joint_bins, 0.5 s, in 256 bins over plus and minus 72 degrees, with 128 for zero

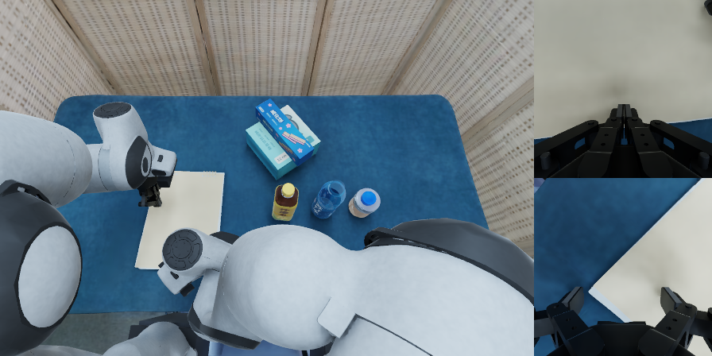R joints 47 19 10 -145 -19 167 -107, 231 158 18, 5 5 -100, 68 73 7, 85. L joints -9 12 17 -144 -1 140 53, 383 319 46, -29 1 -96, -96 -3 29, 1. Camera 154 5 838, 37 0 -93, 5 -100 2

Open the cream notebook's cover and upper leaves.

128 129 127 129 128 128 128 255 129 131 127 128 126 132 130 0
